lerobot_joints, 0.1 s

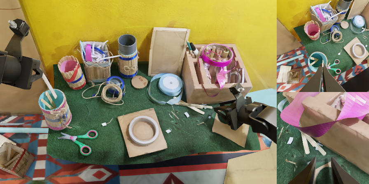R joints -31 39 39 -71 -46 18 31, 545 -262 42, 63 41 -65, 55 -83 1, 28. L joints 63 -51 -57 85 80 3 -64, 559 276 251, 46 -36 -81, -43 -89 15, 0. Camera 184 93 738, 53 -10 -84, -10 -99 6
{"right_j1.pos": -31.0, "right_j2.pos": 39.4, "right_j3.pos": 39.4, "right_j4.pos": -71.3, "right_j5.pos": -45.6, "right_j6.pos": 18.1, "right_j7.pos": 30.9, "right_grip.pos": 28, "left_j1.pos": 62.7, "left_j2.pos": -50.9, "left_j3.pos": -57.3, "left_j4.pos": 85.2, "left_j5.pos": 80.3, "left_j6.pos": 3.4, "left_j7.pos": -63.9, "left_grip.pos": 0}

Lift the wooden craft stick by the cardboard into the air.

{"right_j1.pos": -30.8, "right_j2.pos": 38.4, "right_j3.pos": 38.6, "right_j4.pos": -70.7, "right_j5.pos": -45.4, "right_j6.pos": 18.0, "right_j7.pos": 30.7, "right_grip.pos": 28, "left_j1.pos": 63.0, "left_j2.pos": -51.2, "left_j3.pos": -57.2, "left_j4.pos": 85.3, "left_j5.pos": 80.1, "left_j6.pos": 3.4, "left_j7.pos": -64.0, "left_grip.pos": 0}
